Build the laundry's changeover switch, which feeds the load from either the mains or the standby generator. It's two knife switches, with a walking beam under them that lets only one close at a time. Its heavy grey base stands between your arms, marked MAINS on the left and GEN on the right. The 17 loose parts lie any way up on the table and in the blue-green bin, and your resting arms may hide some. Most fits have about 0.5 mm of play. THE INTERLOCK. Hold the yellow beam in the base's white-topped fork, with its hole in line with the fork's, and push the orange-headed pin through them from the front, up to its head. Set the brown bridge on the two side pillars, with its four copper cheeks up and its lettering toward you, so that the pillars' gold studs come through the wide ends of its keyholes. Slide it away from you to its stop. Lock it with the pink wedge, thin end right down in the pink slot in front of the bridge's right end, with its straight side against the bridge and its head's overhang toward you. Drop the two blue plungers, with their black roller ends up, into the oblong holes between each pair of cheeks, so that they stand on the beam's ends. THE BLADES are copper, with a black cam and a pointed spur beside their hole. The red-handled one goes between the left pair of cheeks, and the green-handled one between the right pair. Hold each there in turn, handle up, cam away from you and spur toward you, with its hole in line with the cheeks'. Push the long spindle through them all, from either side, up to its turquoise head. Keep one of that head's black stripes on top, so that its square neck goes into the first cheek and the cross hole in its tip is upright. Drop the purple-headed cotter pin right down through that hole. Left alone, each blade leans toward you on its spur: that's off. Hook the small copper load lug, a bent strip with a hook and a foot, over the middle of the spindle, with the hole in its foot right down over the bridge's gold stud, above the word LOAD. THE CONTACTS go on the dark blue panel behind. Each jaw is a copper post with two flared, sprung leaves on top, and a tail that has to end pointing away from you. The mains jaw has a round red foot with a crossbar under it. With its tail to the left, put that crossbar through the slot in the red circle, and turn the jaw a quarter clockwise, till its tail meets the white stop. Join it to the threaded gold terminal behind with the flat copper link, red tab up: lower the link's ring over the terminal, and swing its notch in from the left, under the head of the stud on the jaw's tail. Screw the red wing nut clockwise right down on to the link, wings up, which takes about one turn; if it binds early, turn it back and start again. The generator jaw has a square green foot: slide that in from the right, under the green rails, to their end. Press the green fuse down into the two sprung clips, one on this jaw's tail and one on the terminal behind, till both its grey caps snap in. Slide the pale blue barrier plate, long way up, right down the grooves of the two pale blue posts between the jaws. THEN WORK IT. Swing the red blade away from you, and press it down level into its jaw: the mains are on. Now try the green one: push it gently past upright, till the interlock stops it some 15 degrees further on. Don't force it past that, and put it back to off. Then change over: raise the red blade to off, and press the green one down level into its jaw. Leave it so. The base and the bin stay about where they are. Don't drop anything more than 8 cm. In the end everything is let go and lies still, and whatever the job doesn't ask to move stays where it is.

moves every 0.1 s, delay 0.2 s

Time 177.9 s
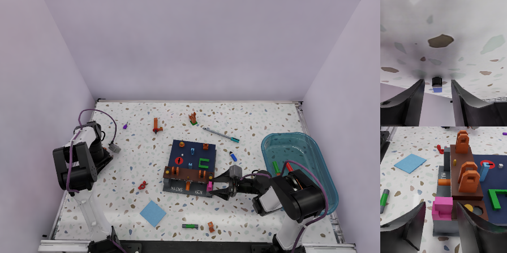C556 R518724333401500511511499599044 L389749355484596478581500441039

R500498500 L500500500500500500474
R500498500 L501500500500500500487
R500498500 L501500500500500500487
R500498500 L501500500500500500487
R500498500
R500498500
R500498500
R500498500
R500498500
R500498500
R500498500
R500498500
R500498500
R500498500
R500498500
R500498500
R500498500
R500498501
R500498500
R500498501
R500498501
R500498501
R500498501
R500498501
R500498501
R500498501
R500498501
R499498501
R499498500
R501497499501499500500 L500496500
R503495497500498500500 L500492500
R508492495500497499500 L501485500
R512492492498495498500 L502478499501500499490
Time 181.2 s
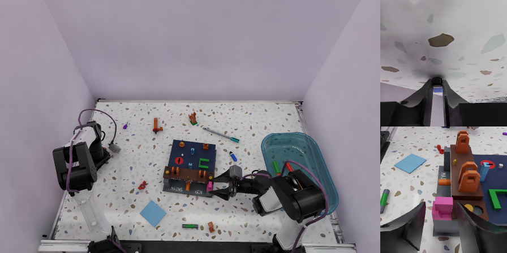C556 R518723333401500511511498599044 L389748355484596479581500441013

R518491502494499496500 L513476505504502493490
R521496511486503494500 L524477512507504488490
R514503523476507492500 L534482516509506484490
R506509533468508492500 L540488518509508482490
R500515536463509491500 L542492516508510482490
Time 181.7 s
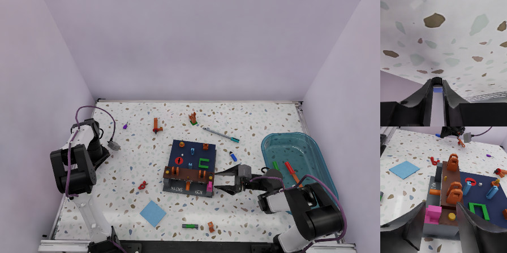C556 R524708337401495513513479597044 L392742356489598484580499440014

R500517537459511490500 L542494514507510482490
R501515535458512490500 L542494511506510482490
R501509534459513490500 L543494510506510481490
R502515523463511491500 L533497506504508485490
R503515521463511490500 L534496504504509485490
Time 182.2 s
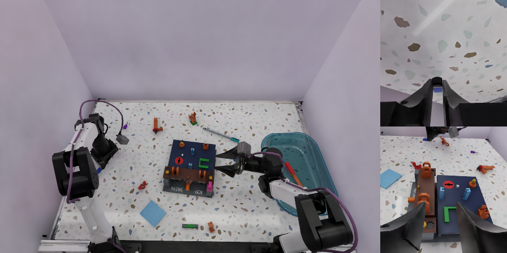C556 R523699353402500522522491597044 L406738361506600494572492432014

R504515519463512489500 L537495503505509484490
R504509522465512489500 L541493505506510483490
R504516524465514487500 L547489507507512480490
R505530523461515486500 L551487508509513478490
R504543516461513486500 L544490506507511481490
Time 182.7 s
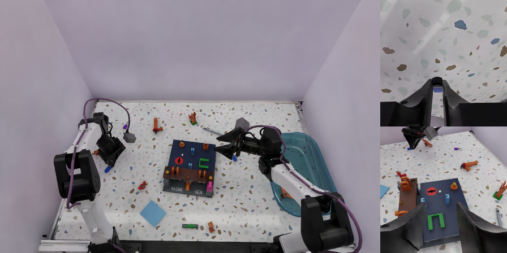C556 R523688367407507535535501594044 L417735362521598499564486424014

R504556513459512485500 L546488504507511480490
R505562510458512484500 L548486504508512479490
R505557505462510485500 L544487503507510481490
R507557503463510484500 L547484502508511479490
R508559500463510483500 L549481502508512478490
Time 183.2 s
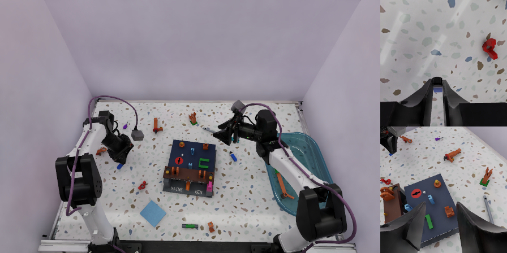C556 R524691381415523547551515585044 L432731363539592502550481416014

R507555496465509484500 L543484502508511480490
R509558493464509483500 L545481501508511479490
R511560489463509481500 L547479499509512478490
R511555486465508483500 L542481500508511480490
R513557482465508481500 L545477499509511479490
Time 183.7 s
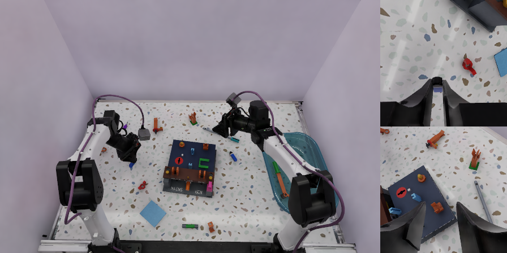C556 R526699391425540552563522575044 L445725362556583504537479409014

R515559477463508480500 L546475498509512477490
R514554475465506481500 L541478497508511479490
R516555473465506480500 L543474496509511478490
R519556467464506478500 L544472494509512477490
R518551465466505480500 L540474495508510479490
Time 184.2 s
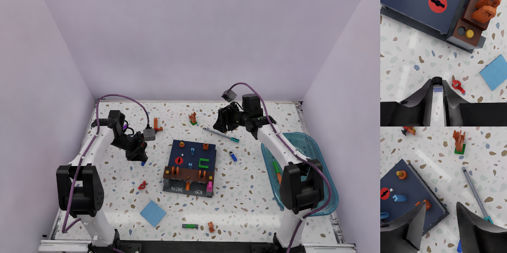C556 R529707397437557552574523564044 L457718360570571503522481404014

R519551462466505479500 L541470493509511477490
R522551458465505477500 L541468491508512476490
R521546458466504479500 L536471492507511478490
R523545454465503478500 L537468490508511476490
R526545449464503476500 L537465487508511475490
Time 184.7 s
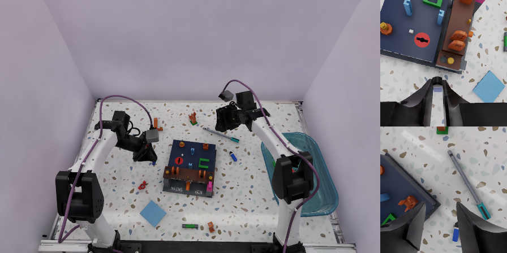C556 R533716400452573548582519553044 L469709356583556499508487401014

R525540449466502478500 L533468488507510477490
R526539445466502476500 L533464487509511476490
R528537442465502476500 L531466488509511477490
R527532443466501477500 L528470489508510478490
R528532441466501477500 L523483492506509482490
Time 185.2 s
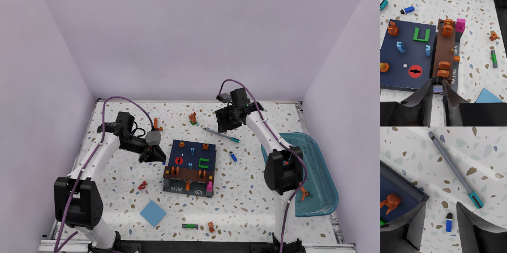C556 R538724400468586539588511546044 L479700351592539494495494400014

R528532439466500478500 L518496496504507486490
R527530438466500478500 L514505498502505490490
R524526440468499481500 L512507500501504491490
R521523442470499483500 L510505501501503492490
R519520442471498485500 L508504503500503492490
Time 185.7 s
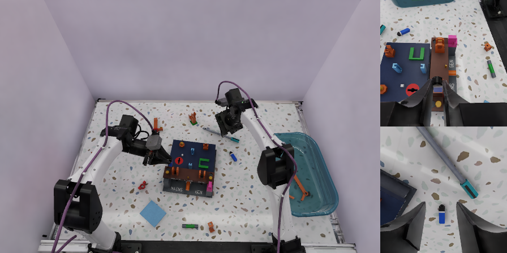C556 R542731398483594529591503542044 L483699347594531489489499401014

R517517445472498487500 L507505502499502493490
R516517447472498487500 L507505502498502493490
R515517446472498487500 L507508502497502494490
R515516446473498488500 L507506502497502494490
R514513444474498489500 L507505503497502494490
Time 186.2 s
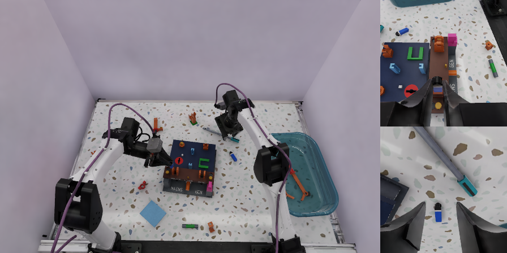C556 R544735397489597524591500542044 L483701347595530489488500401014

R514508446475498490500 L507505502497502494490
R514506447476498491500 L507504502497502494490
R513506447476498491500 L507503502497502494490
R513506448476498491500 L507502502497502494490
R513506448476498491500 L507502502497502494490
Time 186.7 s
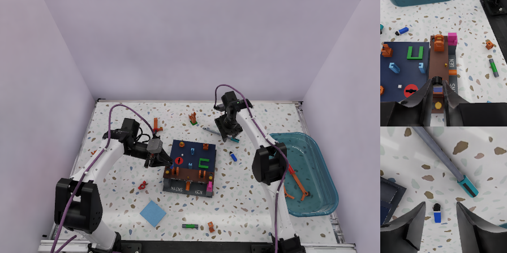C556 R544737396491597521591499542044 L483702347595530489488500401014

R513506450477498491500 L506502502497502495490
R513505452478499492500 L504501502498501496490
R513502456480499493500 L502499501
R513499461483500494500 L501497501
R512497465485500495500 L501498500
